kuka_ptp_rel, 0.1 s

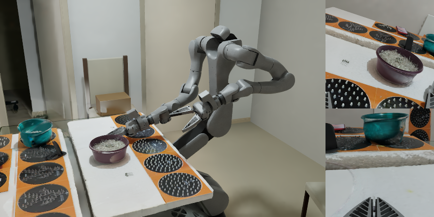R joints -74 8 -39 -77 14 -13 -48, 678 17 69, 94 -12 -32, -13 -99 0, 4. L joints 155 0 -14 -167 -33 28 7, 364 264 204, 93 0 -37, 12 -95 29, 119. Camera 977 1675 840, -33 -88 -34, -94 35 0

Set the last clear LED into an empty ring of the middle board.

R: PTP_REL {A1 -0.11, A2 -0.16, A3 -0.04, A4 -0.35, A5 -0.13, A6 -0.32, A7 0.04}
R: GRIP(0.0)
